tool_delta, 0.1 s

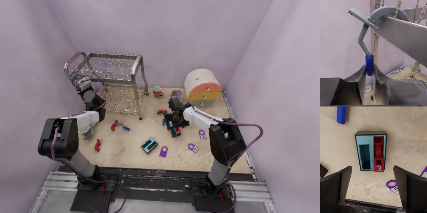R 98 733 413, -8 95 31, 97 0 25, 87. L -487 520 549, -81 -18 55, 56 3 83, 15. Camera 801, -1 78 63, 100 1 0

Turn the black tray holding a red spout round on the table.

R502500500500501500501 L499498498504500492485
